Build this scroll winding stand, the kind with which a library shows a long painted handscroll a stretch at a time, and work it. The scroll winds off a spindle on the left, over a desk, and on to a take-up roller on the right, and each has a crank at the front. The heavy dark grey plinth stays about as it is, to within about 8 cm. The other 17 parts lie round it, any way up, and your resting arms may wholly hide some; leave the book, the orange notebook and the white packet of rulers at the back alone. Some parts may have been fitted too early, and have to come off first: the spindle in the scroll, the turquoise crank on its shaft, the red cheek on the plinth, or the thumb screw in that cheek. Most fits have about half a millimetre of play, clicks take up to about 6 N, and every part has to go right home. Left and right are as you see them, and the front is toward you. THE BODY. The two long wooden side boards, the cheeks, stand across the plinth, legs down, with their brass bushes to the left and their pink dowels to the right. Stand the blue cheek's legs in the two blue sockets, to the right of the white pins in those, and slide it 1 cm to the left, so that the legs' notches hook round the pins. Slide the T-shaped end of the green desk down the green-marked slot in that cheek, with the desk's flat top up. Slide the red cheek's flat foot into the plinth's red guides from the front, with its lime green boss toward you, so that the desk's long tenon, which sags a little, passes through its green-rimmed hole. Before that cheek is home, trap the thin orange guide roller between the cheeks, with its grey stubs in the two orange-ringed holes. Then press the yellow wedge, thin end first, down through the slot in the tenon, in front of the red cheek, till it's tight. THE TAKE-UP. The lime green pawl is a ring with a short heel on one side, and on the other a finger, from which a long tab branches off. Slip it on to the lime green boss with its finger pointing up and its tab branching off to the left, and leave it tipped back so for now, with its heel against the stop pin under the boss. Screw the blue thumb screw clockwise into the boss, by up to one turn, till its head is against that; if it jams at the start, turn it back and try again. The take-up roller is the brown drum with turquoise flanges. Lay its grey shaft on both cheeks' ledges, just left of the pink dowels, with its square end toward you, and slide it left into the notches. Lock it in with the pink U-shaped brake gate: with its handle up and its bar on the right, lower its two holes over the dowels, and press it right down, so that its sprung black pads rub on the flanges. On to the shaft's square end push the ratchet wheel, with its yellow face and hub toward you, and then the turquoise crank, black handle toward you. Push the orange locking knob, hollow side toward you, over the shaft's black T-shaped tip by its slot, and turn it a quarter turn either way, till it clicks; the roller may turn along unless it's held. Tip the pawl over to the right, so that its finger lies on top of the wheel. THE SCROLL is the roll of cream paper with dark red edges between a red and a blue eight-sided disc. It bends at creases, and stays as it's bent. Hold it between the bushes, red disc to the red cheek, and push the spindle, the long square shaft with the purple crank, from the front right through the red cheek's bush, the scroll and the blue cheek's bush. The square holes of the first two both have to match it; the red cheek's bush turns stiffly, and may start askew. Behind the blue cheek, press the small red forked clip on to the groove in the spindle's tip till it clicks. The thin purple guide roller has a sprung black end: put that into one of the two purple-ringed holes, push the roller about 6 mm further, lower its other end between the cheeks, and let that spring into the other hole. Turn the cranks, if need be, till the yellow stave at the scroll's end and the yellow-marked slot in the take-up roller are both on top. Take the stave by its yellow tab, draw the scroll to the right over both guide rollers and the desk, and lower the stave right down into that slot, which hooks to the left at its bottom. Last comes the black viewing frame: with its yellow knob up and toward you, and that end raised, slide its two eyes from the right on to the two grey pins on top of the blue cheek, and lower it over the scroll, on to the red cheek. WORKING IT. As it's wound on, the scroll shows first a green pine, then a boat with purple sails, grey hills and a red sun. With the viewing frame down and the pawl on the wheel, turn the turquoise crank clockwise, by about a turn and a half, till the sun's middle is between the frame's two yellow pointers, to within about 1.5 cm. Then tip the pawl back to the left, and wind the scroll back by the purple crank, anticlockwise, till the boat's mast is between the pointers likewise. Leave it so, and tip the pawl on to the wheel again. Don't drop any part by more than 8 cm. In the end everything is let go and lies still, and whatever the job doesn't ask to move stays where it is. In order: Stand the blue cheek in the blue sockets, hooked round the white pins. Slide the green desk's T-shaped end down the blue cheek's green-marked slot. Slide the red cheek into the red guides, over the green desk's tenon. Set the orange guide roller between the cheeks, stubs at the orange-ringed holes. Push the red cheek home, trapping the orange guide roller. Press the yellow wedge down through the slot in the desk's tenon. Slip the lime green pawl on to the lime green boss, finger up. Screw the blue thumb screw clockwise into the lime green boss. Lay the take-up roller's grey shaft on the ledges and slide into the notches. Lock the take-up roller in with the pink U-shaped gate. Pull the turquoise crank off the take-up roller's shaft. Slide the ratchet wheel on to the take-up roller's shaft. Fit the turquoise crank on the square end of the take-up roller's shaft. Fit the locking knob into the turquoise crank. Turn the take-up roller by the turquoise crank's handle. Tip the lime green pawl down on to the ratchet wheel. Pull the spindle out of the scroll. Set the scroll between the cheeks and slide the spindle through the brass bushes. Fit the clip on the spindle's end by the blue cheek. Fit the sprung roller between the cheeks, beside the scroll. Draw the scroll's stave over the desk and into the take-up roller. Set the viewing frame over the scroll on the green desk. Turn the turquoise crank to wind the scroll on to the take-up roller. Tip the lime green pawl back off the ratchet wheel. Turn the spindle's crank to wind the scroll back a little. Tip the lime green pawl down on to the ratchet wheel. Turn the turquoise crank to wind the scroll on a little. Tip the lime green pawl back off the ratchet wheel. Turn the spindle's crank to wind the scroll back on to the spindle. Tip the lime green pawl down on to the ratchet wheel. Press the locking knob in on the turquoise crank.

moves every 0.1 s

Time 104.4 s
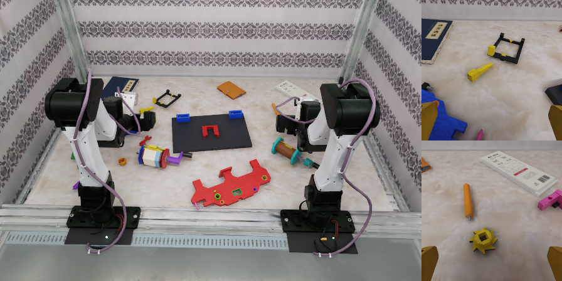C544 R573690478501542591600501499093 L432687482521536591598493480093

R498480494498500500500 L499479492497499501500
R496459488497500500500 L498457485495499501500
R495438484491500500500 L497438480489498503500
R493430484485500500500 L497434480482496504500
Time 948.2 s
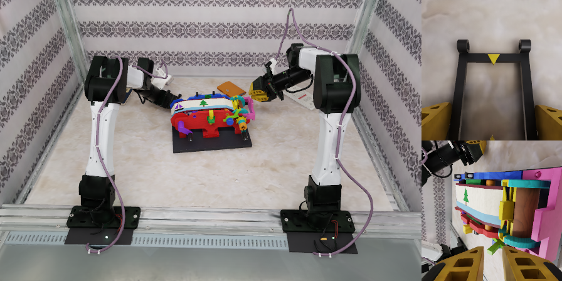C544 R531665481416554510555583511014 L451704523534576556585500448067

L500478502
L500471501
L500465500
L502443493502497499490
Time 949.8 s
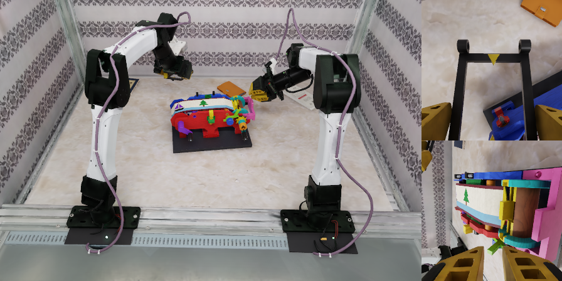C544 R531665481416554510555583511014 L468660503520587544594495467067

L535447464499479500490
L532462465499480501490
L524482469496479503490
L511495482496482503490
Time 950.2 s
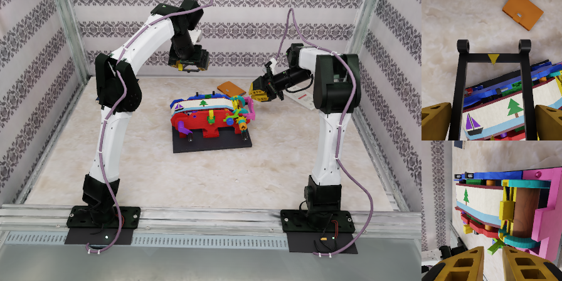C544 R531665481416554510555583511014 L482647492513588545598496478067

L513496483499482502490
L516495479502481502490
L525490476505480502490
L522489484506485500490
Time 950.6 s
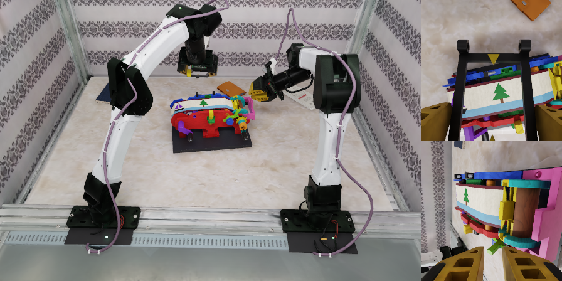C544 R531665481416554510555583511014 L489647484504590544600501490067

L520500488507485500490
L517511490507483500490
L519517492508483501490
L523519498510486498490
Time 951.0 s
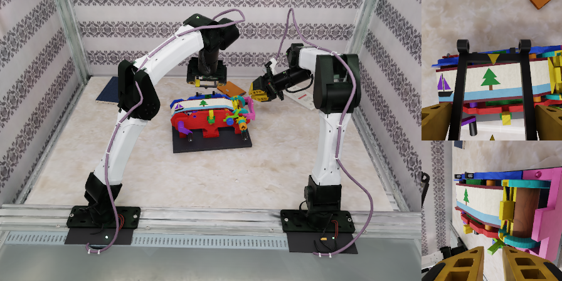C544 R531665481416554510555583511014 L494653477493590543600507500067

L523518506512489496490
L518519514511490495490
L516509517512491493490
L516503517513492492490
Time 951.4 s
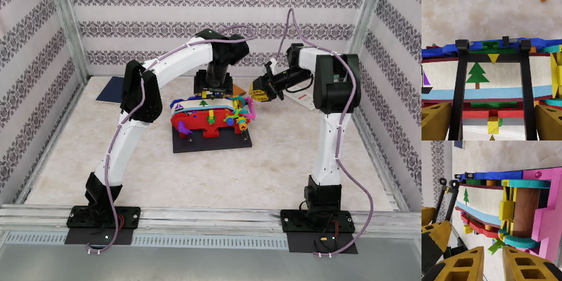C544 R531665481416554510555583511014 L498662476489589544599509506067

L513504515511494493490
L512504512509496494490
L511500511509497494490
L510497510509497494490
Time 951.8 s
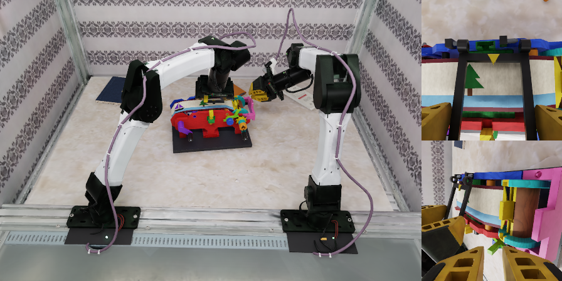C544 R531665481416554510555583511014 L499667477488588545599509508067

L509497509509497494490
L509495509509497493490
L509493509509497493490
L508488509509497493490
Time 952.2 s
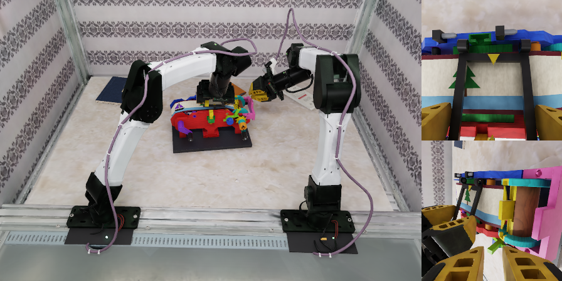C544 R531665481416554510555583511014 L499671477488588545599510508067

L506484510509497493490
L506484509509497493490
L506484509509497493490
L506484509509497493490
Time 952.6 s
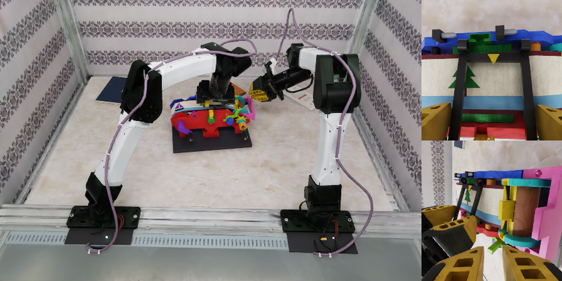C544 R531665481416554510555583511014 L500671477488588546599509508067

L506484510508497493490
L506484509507498494490
L506484509507498495490
L505485508506499495490
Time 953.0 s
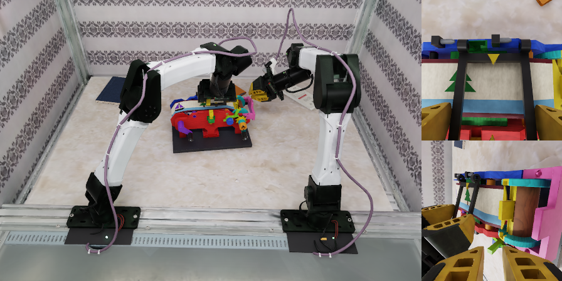C544 R531665481416554510555583511014 L501669479491586550599505511067

L502490504504499497490
L499496499
L498502496
L498505496497501502490
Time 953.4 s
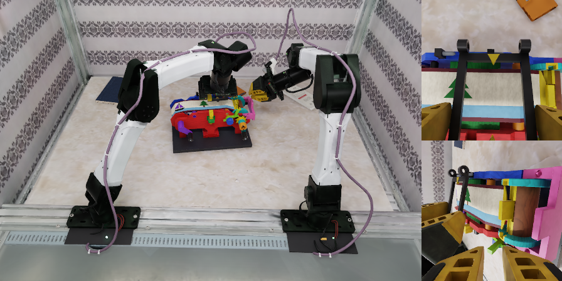C544 R531665481416554510555583511014 L502666480493584554599501512067

L498506496497501502490
L498506496497501502490
L498506496497501502490
L498506496497501502490
L498505496497501502490
L498505497497501502490
L499505498
L500504498
L502503499
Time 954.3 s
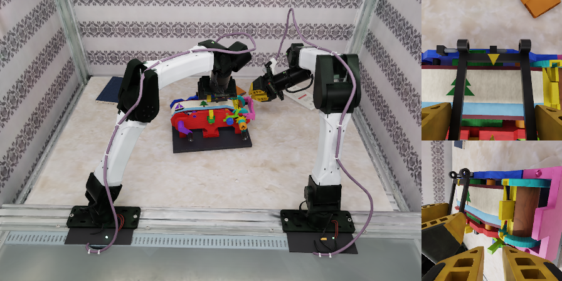C544 R531665481416554510555583511014 L501667479492585553599502512067

L502503500
L501502501
L501502501
L502502501
L502505503
L502507504501501500490
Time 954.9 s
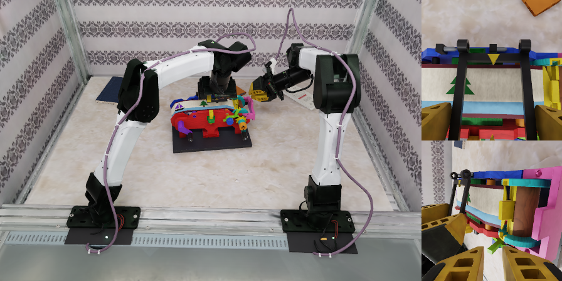C544 R531665481416554510555583511014 L501667479492585552599502511067

L502508504
L501509504
L501509505502500499490
L500510504501500499490
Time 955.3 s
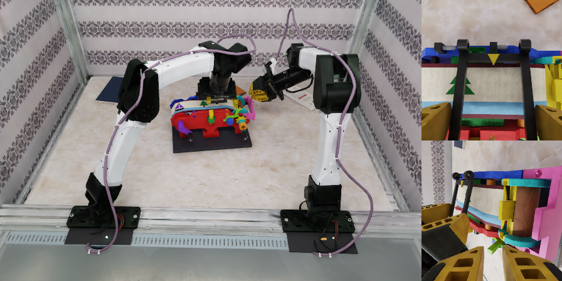C544 R531665481416554510555583511014 L501669479492585551599504510067

L499510502500499500490
L498506502500499500490
L499503503
L499503502
L499503503
L499503503
L499503503
L499504503
L499503503
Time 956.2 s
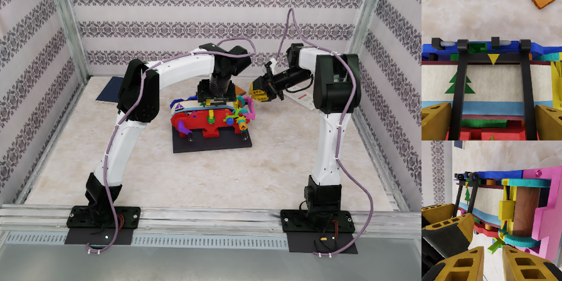C544 R531665481416554510555583511014 L501670478491586551599504510067

L499503502
L499502502
L500501503
L500499502
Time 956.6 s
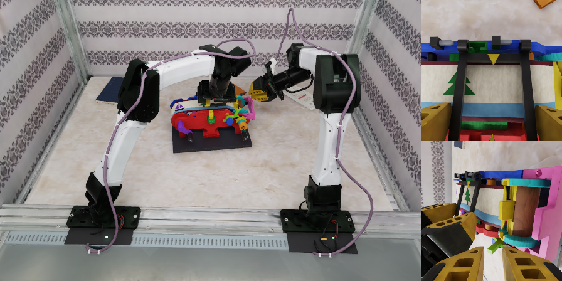C544 R531665481416554510555583511014 L500671479491586551599504511067

hold
hold
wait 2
L498500501501500499490
L497501501
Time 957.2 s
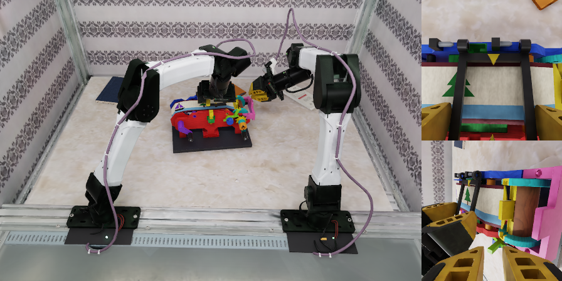C544 R531665481416554510555583511014 L501671479491585552599504511067

L497500501
L496499499
L496499499
L496499499
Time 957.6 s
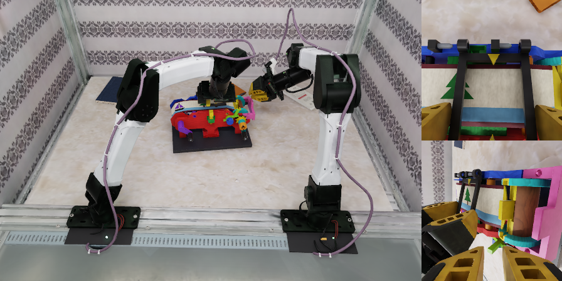C544 R531665481416554510555583511014 L501671480492585553599503511067

L496499498
L496499498
L497499498
L497499498
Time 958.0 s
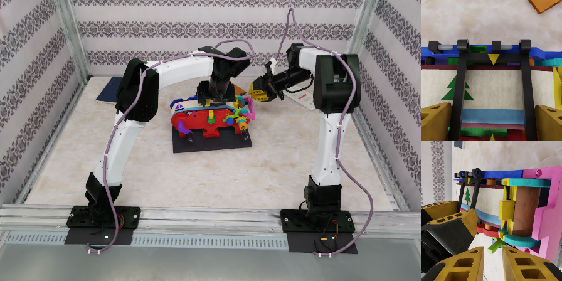C544 R531665481416554510555583511014 L500671480492585553599503511067

L497499498
L498499497
L498499497
L499499498
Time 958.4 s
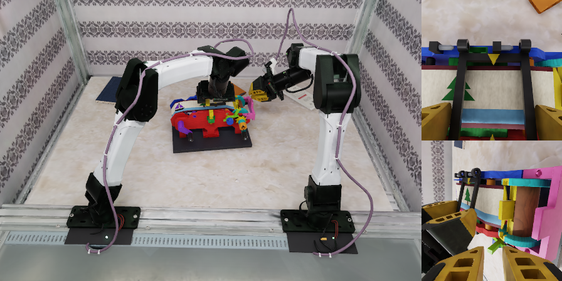C544 R531665481416554510555583511014 L500671480492585552599502511067

L499499498
L499499498
L499499498
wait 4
L499499498
L499498497
L500498498
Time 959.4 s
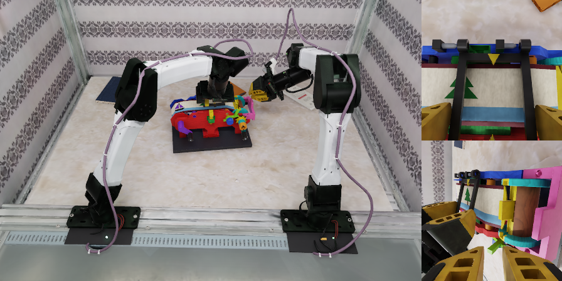C544 R531665481416554510555583511014 L499671479492585552599503511067

hold
L501498500
L502498500
L502498500
L502499501
L502498501
L502499501
L502499501
L502499501
L502499501
L502499501
L502499501
L501499501
hold
L500499500
hold
L498499500499500501490
L497499500
L495499500
L493499500500501501490
L490499500
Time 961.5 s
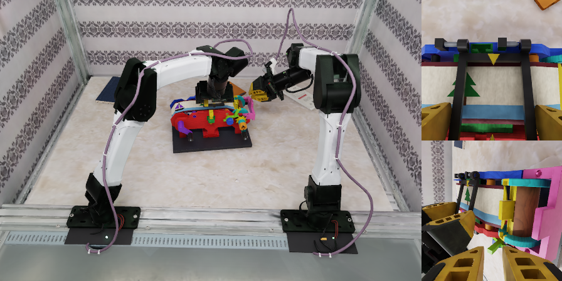C544 R531665481416554510555583511014 L499671479492585551599503510067

L490499500500502501490
L491500501499499503490
L492501502499497505490
L493500502499495503490
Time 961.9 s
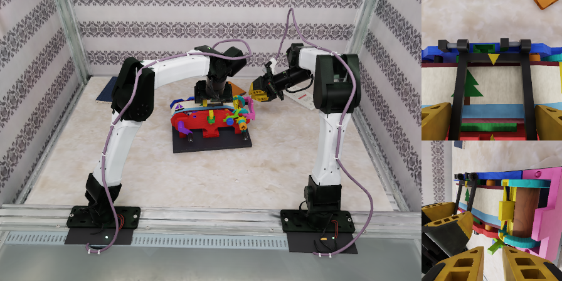C544 R531665481416554510555583511014 L498671478493585552600503509067

L493501502499494502490
L492502503500495501490
L491502502500497500490
L492502502500497501490
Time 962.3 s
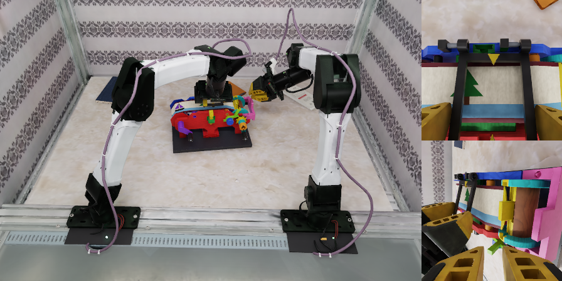C544 R531665481416554510555583511014 L498671478493586551600502510067

L492502502500497503490
L492501502500497503490
L492501502500497503490
L492501502500497503490
L493501502500497503490
L493501501500498503490
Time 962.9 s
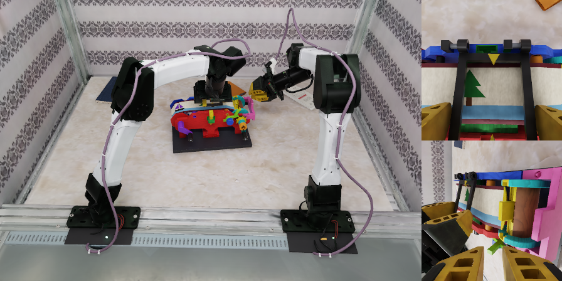C544 R531665481416554510555583511014 L497671479492585551599503511067

L495501501500498503490
L497501501
hold
L500501502
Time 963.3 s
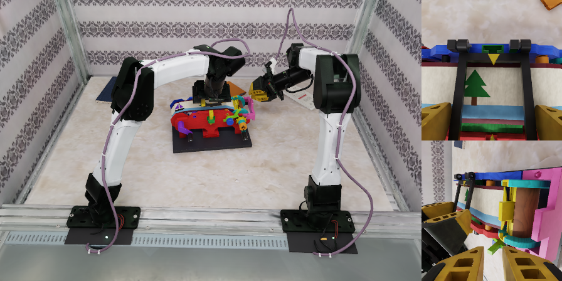C544 R531665481416554510555583511014 L496671478490586551599504512067

L500501502
L499501502
L499501502
L499501502
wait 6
L497502500501500500490
L494502499502500500490
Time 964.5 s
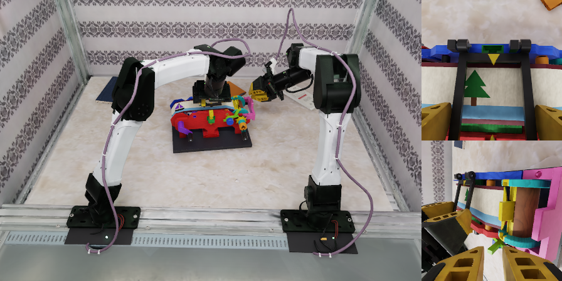C544 R531665481416554510555583511014 L496671479490585551599504512067

L493503499
L492504498503500501490
L492504497504500501490
L492504497505500501490
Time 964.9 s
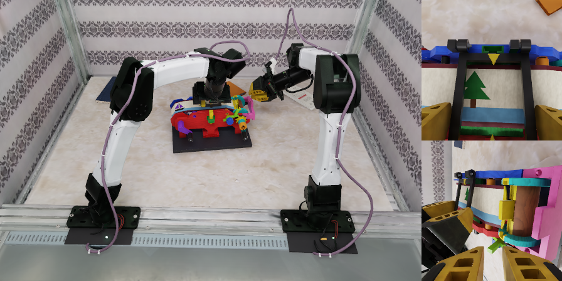C544 R531665481416554510555583511014 L496671479490583555599504513067

L492504497505500501490
L493504497505500501490
L493504498505500501490
L493504498505500501490
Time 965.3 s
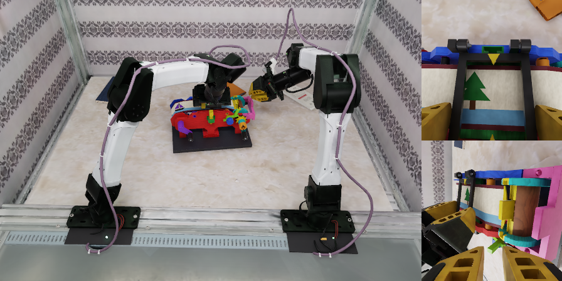C544 R531665481416554510555583511014 L496672479489579560599504513067

L493505498506500501490
L493505498506500501490
L494505498506500501490
L494504498506500501490
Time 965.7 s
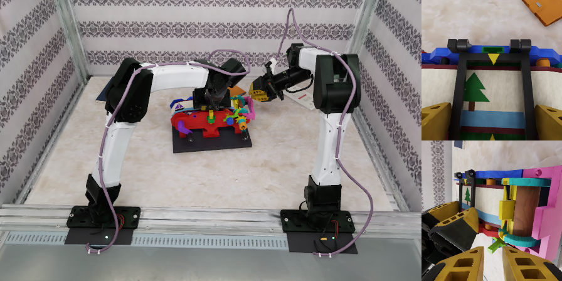C544 R531665481416554510555583511014 L496673479488575565599504513067

L495504498506501501490
L495504498506501501490
L495504498505501500490
L496504498505501500490
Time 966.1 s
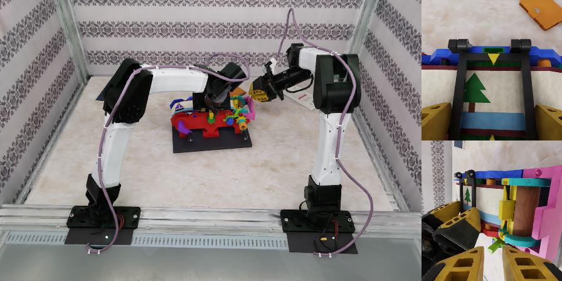C544 R531665481416554510555583511014 L496674479488571569599504513067

L496503498504501500490
L496503498503500500490
L496504498
L495504498
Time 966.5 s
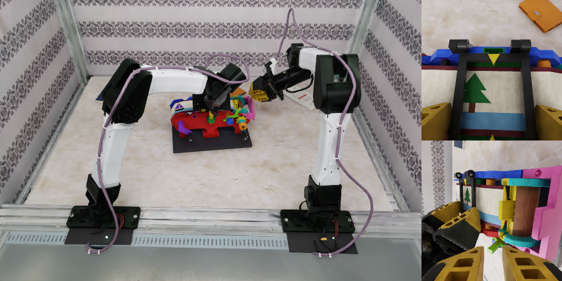C544 R531665481416554510555583511014 L496674479488570571599503513067

L495504498
L496504498
L496504498
L496504498
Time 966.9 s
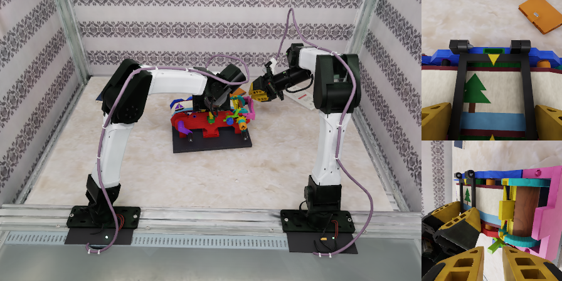C544 R531665481416554510555583511014 L496674479488569572599503513067

L496504498
L496504498
L496504498
L496504498
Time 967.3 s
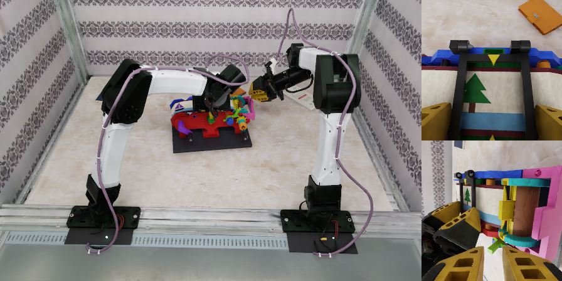C544 R531665481416554510555583511014 L496674479488568572599503513067

L500499499500501499523
L504494501502500498523
L504494501501500498524
L509494500500502495505
